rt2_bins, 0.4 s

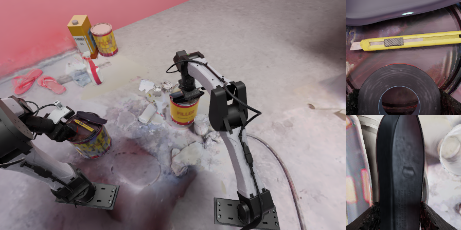R 480 -55 238, 21 -8 -97, -88 -45 -15, 38. L 230 450 236, 39 -19 -90, -48 -87 -2, 72. Camera -84 -40 868, 57 7 -82, 12 -99 0

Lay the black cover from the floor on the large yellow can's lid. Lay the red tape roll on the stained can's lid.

0 128 128 122 128 128 128 179 128 128 122 129 128 128 90
